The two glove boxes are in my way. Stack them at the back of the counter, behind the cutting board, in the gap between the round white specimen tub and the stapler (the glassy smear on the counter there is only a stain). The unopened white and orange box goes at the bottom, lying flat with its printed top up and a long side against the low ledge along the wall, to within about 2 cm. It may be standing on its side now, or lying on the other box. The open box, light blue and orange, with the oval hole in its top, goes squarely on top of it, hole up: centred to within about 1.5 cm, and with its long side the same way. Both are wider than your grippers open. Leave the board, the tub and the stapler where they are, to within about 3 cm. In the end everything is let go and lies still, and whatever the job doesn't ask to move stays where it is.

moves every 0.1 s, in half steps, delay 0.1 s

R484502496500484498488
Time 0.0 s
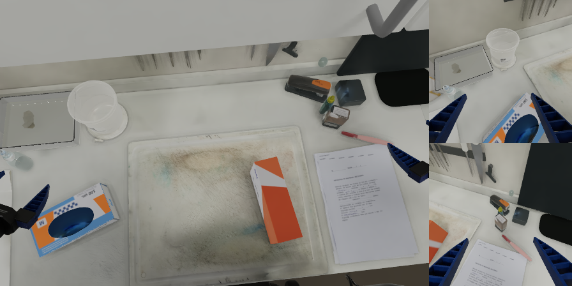C571 R605653311460557572587500549102e631604196 L401661287523559577596499473102e422643185

R471506491503468494488
R467504492505464494493
R465504492503466494500
R464506494503464494500
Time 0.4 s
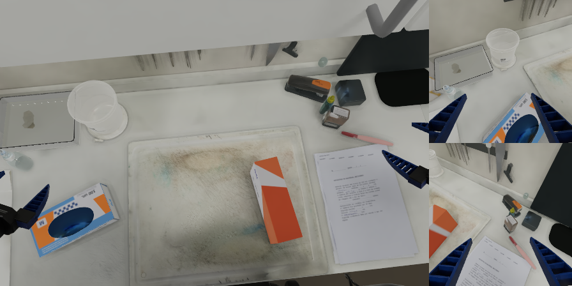C571 R598655308446558561572495569091e632606200 L401661287523559577596499473102e422643185

R464506494503462494500
R466504494503464494500
R467504492503464494500
R465506492503464494500
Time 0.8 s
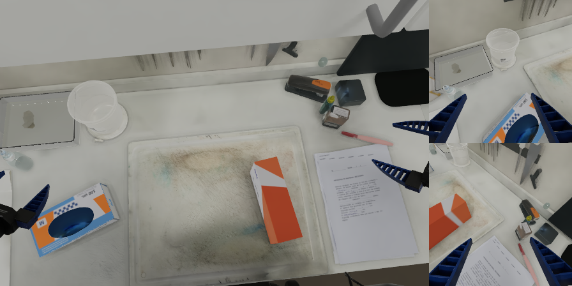C571 R591656306433560545550491586091e633607209 L401661287523559577596499473102e422643185

R465504492503464494500
R465504492503462494500
R465504492503462494500
R464504494502464496500
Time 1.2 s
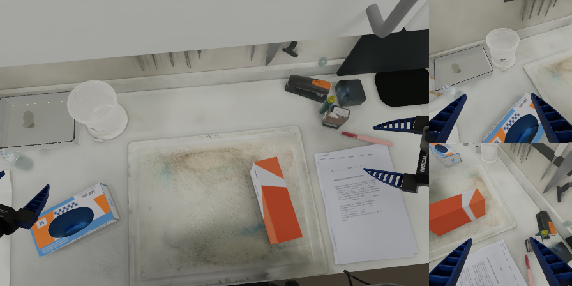C571 R584658303426562526524487596091e633606220 L401661287523559577596499473102e422643185

R464504494502464496500
R465506492505462494500e500476558
R465506492505462492500e500470558
R471510491501464492500
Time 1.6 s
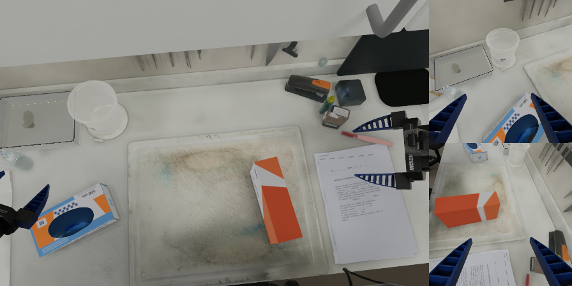C571 R576659301424564507496484599091e632605231 L401661287523559577596499473102e422643185

R469506493503462492500
R466506494505462492500e484488559
R464506494505464494500e484484557
R473510493503464492500
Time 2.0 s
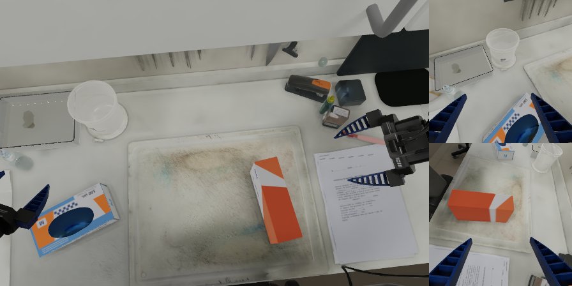C571 R570661299428568488469483593091e629603243 L401661287523559577596499473102e422643185

R471510493505462492500
R466508494505462494500
R466508494505462492500e474470558
R471508493505464490500
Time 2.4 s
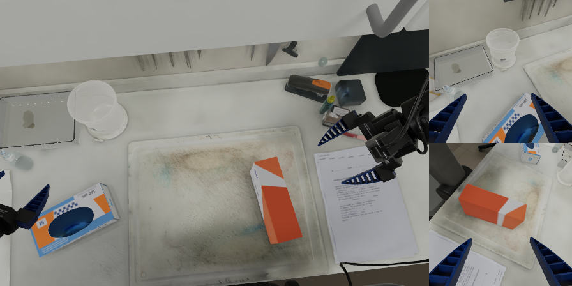C571 R564663297437572471443483580091e624601254 L401661287523559577596499473102e422643185

R473508493505464490500
R471510491503462492500
R471510491503462492500
R473510493505462490500
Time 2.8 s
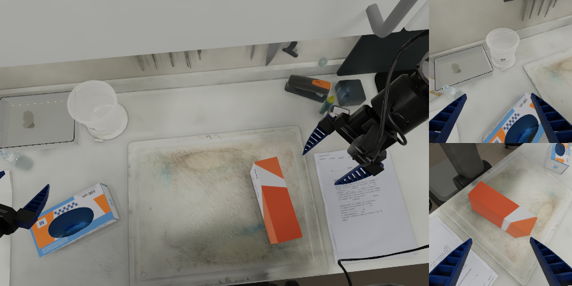C571 R558665295451577459423484562091e617596265 L401661287523559577596499473102e422643185

R471508493505462492500
R471508493505462492500
R473510493505462490500
R471510493503462490500
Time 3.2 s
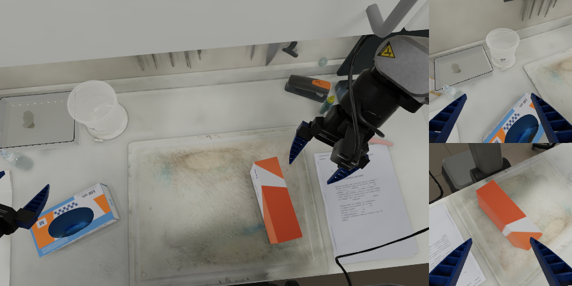C571 R553667293468581450408487538091e607591274 L401661287523559577596499473102e422643185

R471508493503462490500
R473508493505464492500
R473510493505464492500
R475514493505466492500
